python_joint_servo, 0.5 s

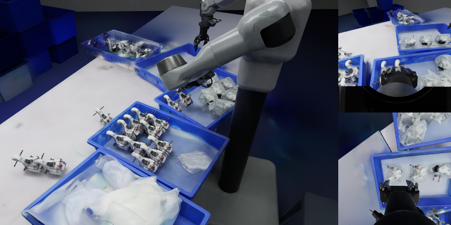R joints 56 3 -126 73 -48 42 -23, 346 -667 143, 11 -8 -99, 60 80 0, 78. L joints 3 -80 85 -95 -96 7 -58, 359 -165 110, 50 -38 -78, -60 -80 0, 24. Camera 90 1039 923, 21 -76 -62, -96 -28 1
right.servo_j([0.976, 0.060, -2.202, 1.271, -0.837, 0.730, -0.401])
right.gripper.move(0.078)
left.servo_j([0.059, -1.394, 1.477, -1.666, -1.674, 0.129, -1.008])
left.gripper.move(0.024)

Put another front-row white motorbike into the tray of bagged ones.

left.servo_j([0.119, -1.392, 1.454, -1.613, -1.614, 0.146, -0.980])
left.gripper.move(0.000)
